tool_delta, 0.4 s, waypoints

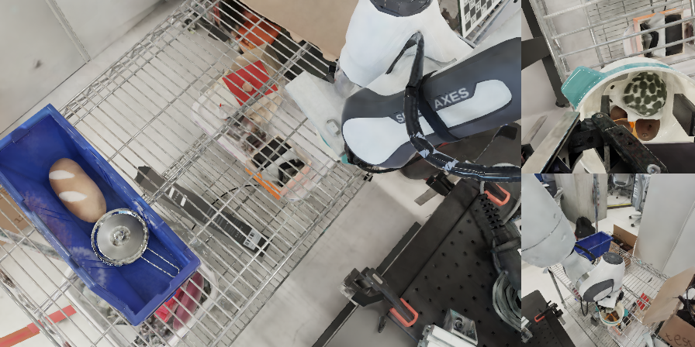R 151 709 350, -1 100 1, -56 -1 83, 63. Camera 748, 0 94 35, 100 0 0

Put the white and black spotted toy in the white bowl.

R499498411501500500501
